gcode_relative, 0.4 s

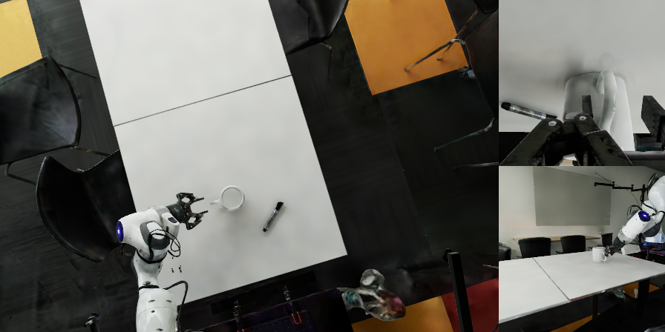R 643 92 77, 0 -71 -70, 100 1 0, 47. Camera 613 -89 1557, 8 -2 -100, -31 -95 0

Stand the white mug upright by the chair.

G91 G1 X-0.4 Y-16.0 Z-11.9 A-0.1 B0.0 C-1.9 S39.0
